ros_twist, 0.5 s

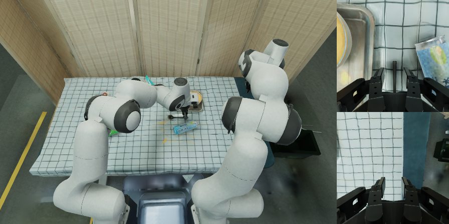R 587 -526 240, 0 0 -100, 3 -100 0, 30. L 546 -155 39, 0 -16 -99, -100 -3 0, 35. Camera -110 -26 1099, 54 -1 -84, -1 -100 1

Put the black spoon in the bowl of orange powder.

right_twist: {linear: {x: 0.000, y: 0.000, z: 0.000}, angular: {x: 0.00, y: 0.00, z: 0.00}}
right_gripper: {position: 0.030}
left_twist: {linear: {x: -0.001, y: 0.001, z: -0.023}, angular: {x: 0.00, y: 0.00, z: 0.00}}
left_gripper: {position: 0.035}
